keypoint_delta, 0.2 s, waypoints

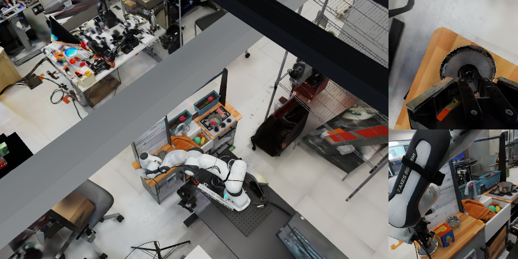R -370 2928 1301, 0 100 0, -93 1 38, 18. Camera 3153, 1 86 51, 100 -1 0

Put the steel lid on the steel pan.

R498502499482499508515499494
